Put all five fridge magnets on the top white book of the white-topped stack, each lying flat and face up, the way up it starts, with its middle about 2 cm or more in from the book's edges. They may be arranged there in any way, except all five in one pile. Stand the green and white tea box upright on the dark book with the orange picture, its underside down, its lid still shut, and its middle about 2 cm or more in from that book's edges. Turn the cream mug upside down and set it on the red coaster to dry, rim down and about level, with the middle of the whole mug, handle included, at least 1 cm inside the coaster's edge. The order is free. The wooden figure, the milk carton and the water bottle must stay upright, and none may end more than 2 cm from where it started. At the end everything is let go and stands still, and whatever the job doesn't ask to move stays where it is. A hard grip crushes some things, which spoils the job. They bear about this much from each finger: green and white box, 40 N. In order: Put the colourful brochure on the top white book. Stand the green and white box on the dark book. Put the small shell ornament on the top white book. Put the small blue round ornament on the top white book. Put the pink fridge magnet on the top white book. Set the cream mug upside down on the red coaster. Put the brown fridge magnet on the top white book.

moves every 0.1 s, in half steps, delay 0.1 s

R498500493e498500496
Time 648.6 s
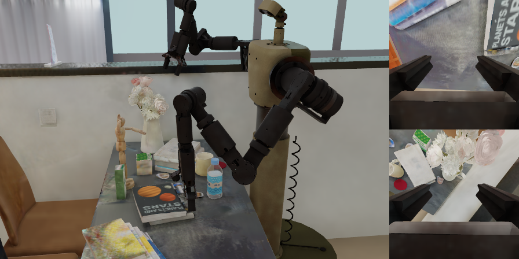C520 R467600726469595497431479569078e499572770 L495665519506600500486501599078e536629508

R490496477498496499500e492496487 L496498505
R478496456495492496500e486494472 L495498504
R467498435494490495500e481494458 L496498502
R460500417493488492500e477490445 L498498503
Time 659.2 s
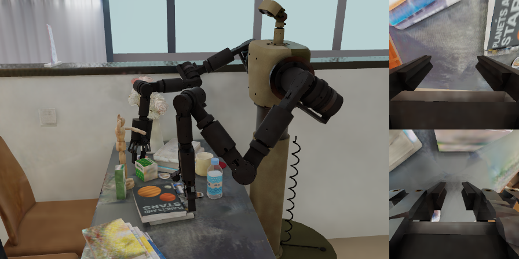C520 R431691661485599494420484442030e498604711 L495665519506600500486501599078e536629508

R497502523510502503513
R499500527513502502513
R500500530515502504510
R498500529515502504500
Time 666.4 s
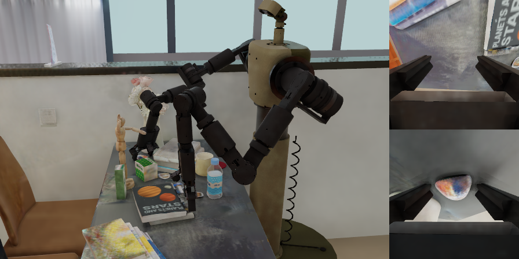C520 R431699687472588538420500440076e502607705 L495665519506600500486501599078e536629508

R500506500
R500504500
R500500500
hold
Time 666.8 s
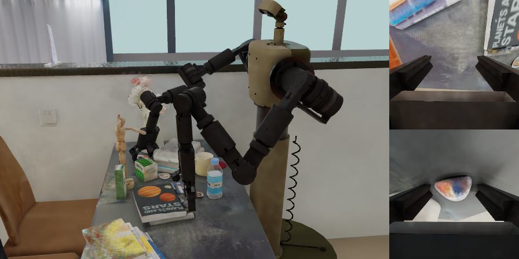C520 R431700687472588538420500440077e502607705 L495665519506600500486501599078e536629508

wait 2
R500496500500500500495
R500490500500500500495
R500490500500500500492
R499494502500500500492
R500498503500500500492
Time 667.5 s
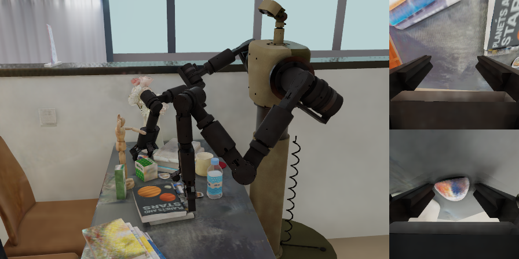C520 R432699686472589537420500440068e502607705 L495665519506600500486501599078e536629508

R502498501500500500492
R500498500500500500492
R499498502500500500492
R499500502500500500492
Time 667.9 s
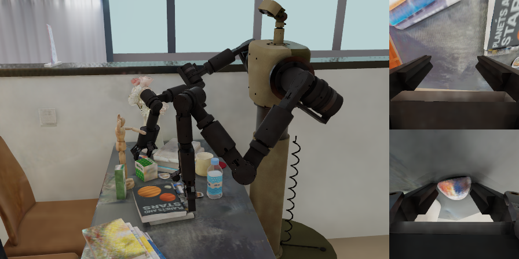C520 R432698686472589537420500440059e502607706 L495665519506600500486501599078e536629508

R499500502500500500495
R500498500500500500495
R502478497500500500506
R505456494
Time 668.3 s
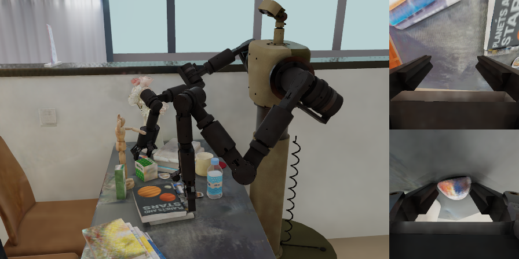C520 R432697686472589537420500440059e501607706 L495665519506600500486501599078e536629508

R515432481
R525414467
R528408463
R527408461
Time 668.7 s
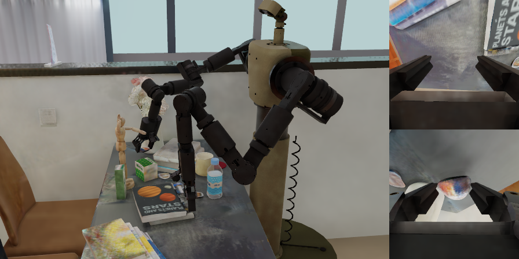C520 R436680681473589537420500440059e499602706 L495665519506600500486501599078e536629508

R529410462
R529410462
R517448478
R502488494
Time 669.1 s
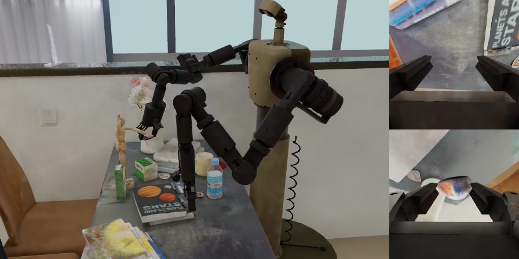C520 R442663673472589537420500440059e498596703 L495665519506600500486501599078e536629508

hold
hold
hold
R509502504500504500500e502506501
R532514517498516499500e503522510
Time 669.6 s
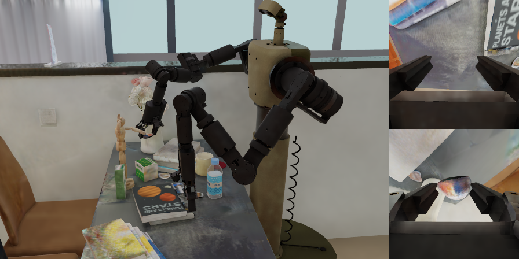C520 R442663673472589537420500440059e499596703 L495665519506600500486501599078e536629508

R562526534497530498500e504540521
R584534549500538497500e509556532
R595534557501542498500e513562535
R597528561501544498500e517564538
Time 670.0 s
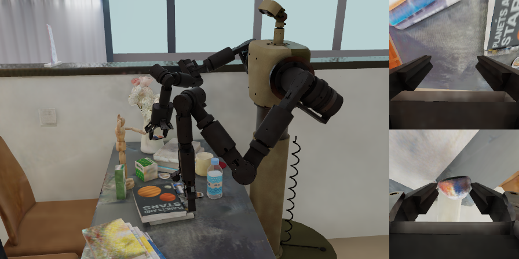C520 R458669682484589542406499465059e500606708 L495665519506600500486501599078e536629508

R591522562504540498500e518558536
R574516551504532501500e517546531
R544510531503520500500e511528518
R516502512501506498500e505510506
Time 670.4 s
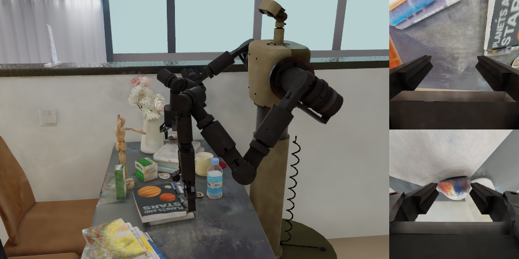C520 R473673692494588547401500488059e503615714 L495665519506600500486501599078e536629508

R503500502
hold
hold
hold
